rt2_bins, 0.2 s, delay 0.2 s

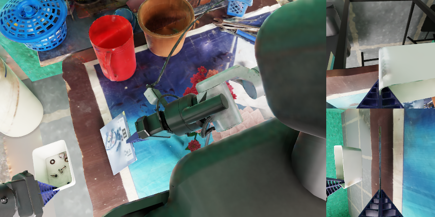R 280 174 82, 26 75 -61, -3 -62 -78, 2. L 236 402 62, 13 -43 -89, 99 -3 16, 2. Camera 20 185 842, 37 -16 -91, -40 -92 0

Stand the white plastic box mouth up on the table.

0 128 114 125 131 126 128 255 128 106 127 128 128 129 255
